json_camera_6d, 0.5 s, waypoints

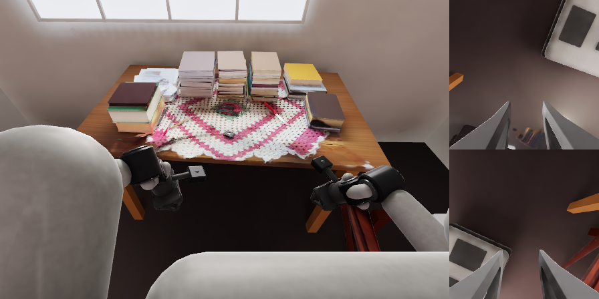R 291 150 690, -19 34 92, 90 -31 30, 34. L -143 153 631, 13 66 74, 34 67 -66, 30. Base. Camera 672, 0 -69 -72
{"right": {"position": [0.291, 0.150, 0.690], "rotation": [-0.384, -0.889, 0.249, 0.904, -0.307, 0.298], "gripper": 0.034}, "left": {"position": [-0.143, 0.153, 0.631], "rotation": [0.930, -0.341, 0.139, 0.344, 0.672, -0.656], "gripper": 0.030}, "base": [0.000, 0.000, 0.000]}

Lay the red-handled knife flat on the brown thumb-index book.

{"right": {"position": [0.291, 0.150, 0.690], "rotation": [-0.384, -0.889, 0.249, 0.904, -0.307, 0.299], "gripper": 0.034}, "left": {"position": [-0.143, 0.153, 0.631], "rotation": [0.929, -0.342, 0.141, 0.346, 0.672, -0.655], "gripper": 0.030}, "base": [0.025, 0.002, 0.000]}
